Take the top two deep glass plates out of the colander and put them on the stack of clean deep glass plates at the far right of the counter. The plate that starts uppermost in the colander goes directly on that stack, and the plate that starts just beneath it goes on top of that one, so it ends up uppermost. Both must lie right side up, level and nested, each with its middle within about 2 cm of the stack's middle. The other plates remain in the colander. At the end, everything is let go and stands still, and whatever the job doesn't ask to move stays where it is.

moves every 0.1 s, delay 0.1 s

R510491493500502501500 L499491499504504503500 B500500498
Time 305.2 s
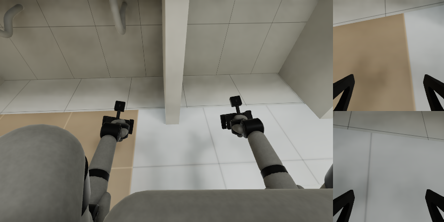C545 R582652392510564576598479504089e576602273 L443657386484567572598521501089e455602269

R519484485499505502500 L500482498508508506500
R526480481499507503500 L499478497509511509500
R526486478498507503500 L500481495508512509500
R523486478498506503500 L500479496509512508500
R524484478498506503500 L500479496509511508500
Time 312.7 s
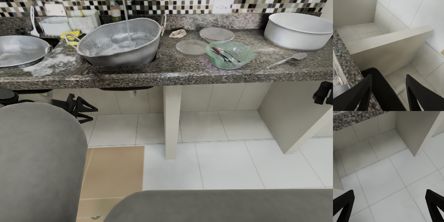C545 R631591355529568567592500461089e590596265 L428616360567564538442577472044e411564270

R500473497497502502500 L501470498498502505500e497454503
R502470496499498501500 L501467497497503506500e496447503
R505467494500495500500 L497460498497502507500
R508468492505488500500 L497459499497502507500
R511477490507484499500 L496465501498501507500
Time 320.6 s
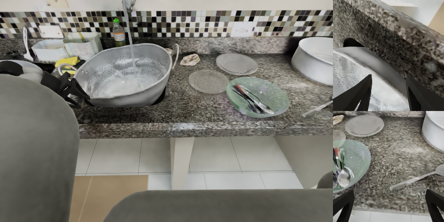C546 R641573347492547588600500509089e607578234 L428596358551583522424556468044e407536274

B519503502
B519502502
B519502502
B519502501
B519503501
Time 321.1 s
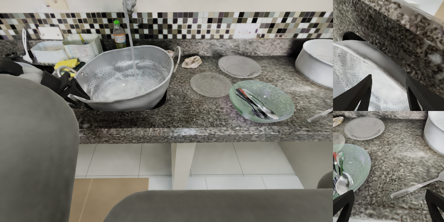C546 R642574342492547588600500509089e608578230 L428596353551583522424556467044e408536268

B519503501
B519503502
B520503502
B520502502
B520502501
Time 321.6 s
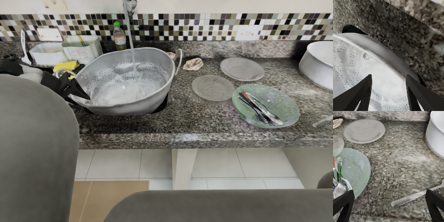C545 R642574344492547588600500509089e608579232 L429597356551583522424556468044e408537271

B519502501
B519503502
B519503502
B519503502
B520503501
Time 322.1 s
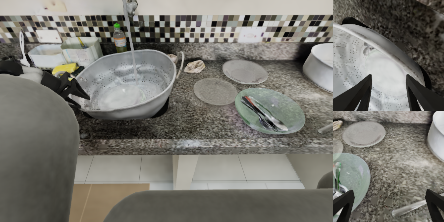C546 R642572348491547588599500510089e610576234 L429594356551583523424556466044e410534271

B520502501
B519502501
B519502502
B519503502
B519503502
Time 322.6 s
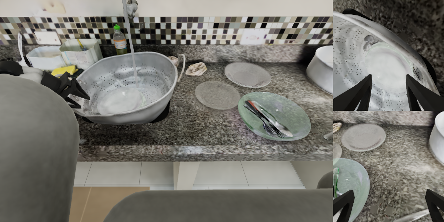C546 R645573344491547588599500510089e613578230 L432596352551583523424556467044e412536267

B520503502
B520503501
B520502501
B519502501
B519502502
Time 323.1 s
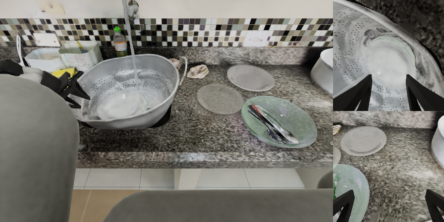C545 R642573344492547588600500509089e609577231 L429595354551583523424556467044e409535269

B519503502
B519503502
B519503502
B519503501
B519502501
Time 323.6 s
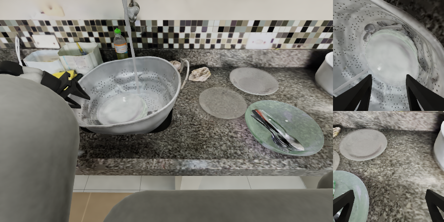C546 R645576346492547588600500509089e611580233 L431598356551583522424556467044e411539271

B520502501
B520502502
B520503502
B519503501
B519503501
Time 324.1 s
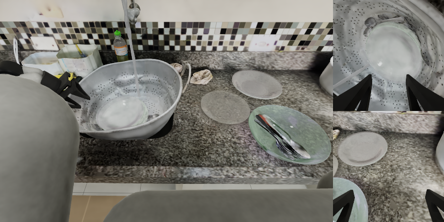C545 R641578346492547588600500509089e608583233 L428601356551583522424556467044e408541271

B519503502
B519502502
B519502502
B519502502
B519503501
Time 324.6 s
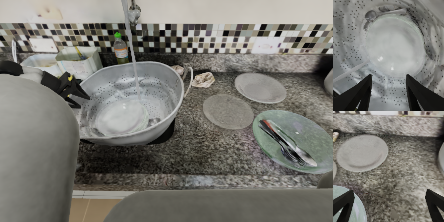C545 R647578343492547588600500509089e613582230 L433600354551583522424556468044e413541269

B520503501
B520503501
B520503502
B520502502
B519502502
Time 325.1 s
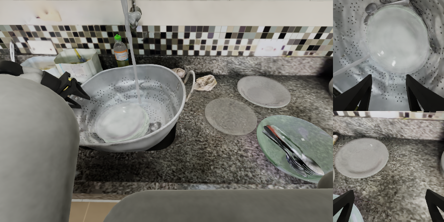C546 R642574346491547588599500510089e610578232 L429596354551583523424556466044e410536269

B519502501
B519502501
B519503502
B514502501
B509502501
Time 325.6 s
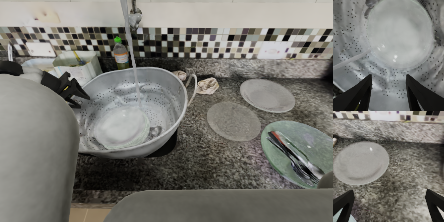C546 R643574345491547588600500510089e610579232 L430597355551583523424556467044e410537270

B505501501
hold
hold
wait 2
L501513494498501504500
L501526488496502508500
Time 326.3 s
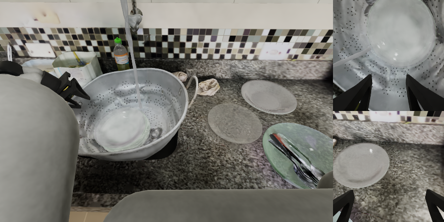C546 R643580342491547588600500510089e611584229 L430602352551583523424556467044e410542266

L502532484495502509500
L501522488497501506500
L500515492498501505500
L499515492498501505500
L500515492498501505500
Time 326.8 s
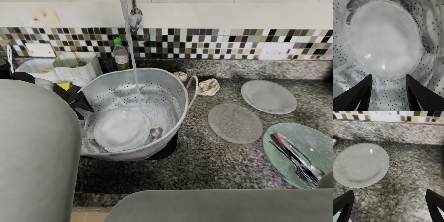C546 R643580342491547588600500510089e611584229 L431613347542589517418546466044e410543265

L500513492498501504500
L500510494498501503500
L500508495499500503500
L501508496
L501508495499501502500
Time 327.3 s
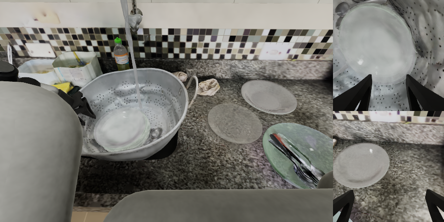C546 R643580342491547588600500510089e611584229 L431618344537592515415540466044e409544264

L499508495498501503500
L501507496
L502503498
L502501500
hold
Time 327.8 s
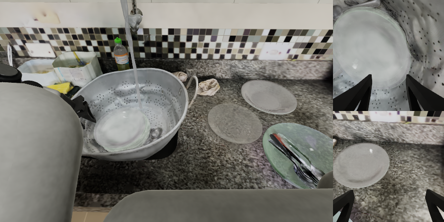C546 R643580342491547588600500510089e611584229 L431621343535593513414537466044e410545264

hold
L499514504498500503500
L496529509495501506500
L498526509495501505500
L500524511496501504500
L497525513496501506500
L496523511496500505500
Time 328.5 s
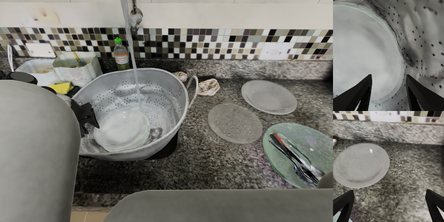C546 R643580342491547588600500510089e611584229 L428634346526596506410526464044e413554271

L502519509497501503500
L498520510497501504500
L499521508498501503500
L506523504
L507517501
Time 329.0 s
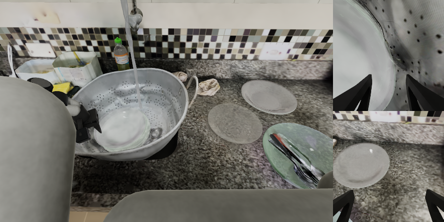C546 R643580342491547588600500510089e611584229 L427645350518598500408517464044e421563279

L504515497e505503504
L502507498e502496503
L500505498
L500502499499499500460
L500502498499499500460
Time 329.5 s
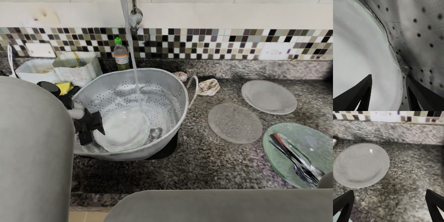C546 R643580342491547588600500510089e611584229 L428650350520598500408518465037e423566281

L500501498500500500470
L498502497500500500473
L498500496499500500473
L496496496499500499473e498491501
L497488497501499496490e495487498
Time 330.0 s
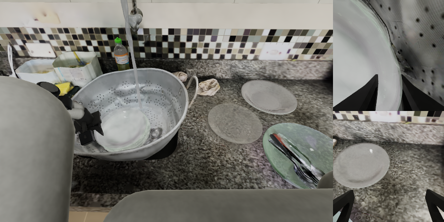C546 R643580342491547588600500510089e611584229 L429649350521598501409520464027e422565280

L496482498503498493490
L497475500505496488475
L502470502508496484478
L504471500508497485481
L504475500507499488485
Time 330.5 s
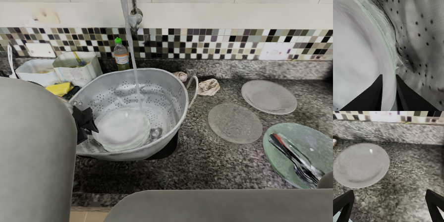C546 R643580342491547588600500510089e611584229 L428641349537593509415537462014e418561276

L504478500506499490488
L505477501507499490490e491488489
L507463492508501488491e485476481
L507451483509504487493
L504443477507505489495
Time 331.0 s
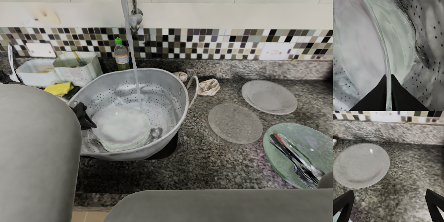C546 R643580342491547588600500510089e611584229 L431629347554582520425557467004e413556269

L501446475505504491500
L502462487504502494500
L500477501503500497500
L502489506
L504489506502500498497
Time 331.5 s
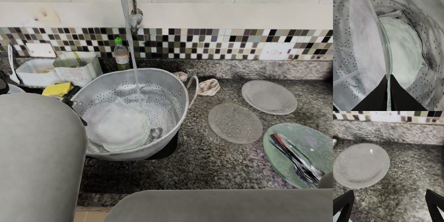C546 R643580342491547588600500510089e611584229 L431616338561577520428564473003e408543260

L503488505503500498497
L503487505503500498497
L502489505
L502492504
L502494503
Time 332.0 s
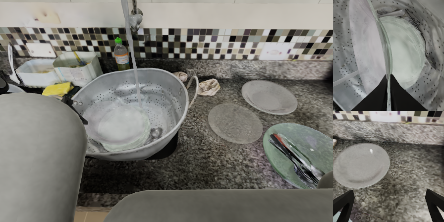C546 R643580342491547588600500510089e611584229 L432614339562576521429565474003e408543260

L502497501
L501498501
L501498501
hold
hold
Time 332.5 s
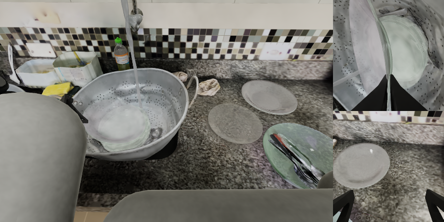C546 R643580342491547588600500510089e611584229 L432613339562575521429566475003e408542260

hold
L510480500500502498497
L521460500500503496497
L529448500500504495497
L527450500501504496497
L528455499500504497497
L531457498499504496497
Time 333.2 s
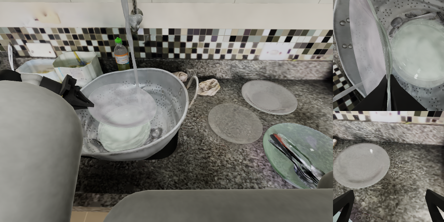C546 R643580342491547588600500510089e611584229 L444594341569570520433571479003e409534259

L534457499500503496497
L537459500501503496497
L542464500500503497497
L544470502500502498497
L544480501500502498497
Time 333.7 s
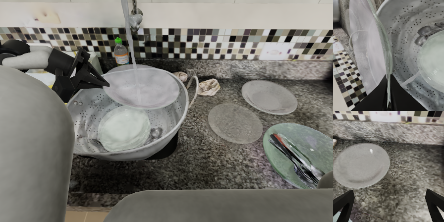C546 R643580342491547588600500510089e611584229 L462575341574566517437575481003e410527259

L540490500
L535497501
L536500502
L538500504
L538501504
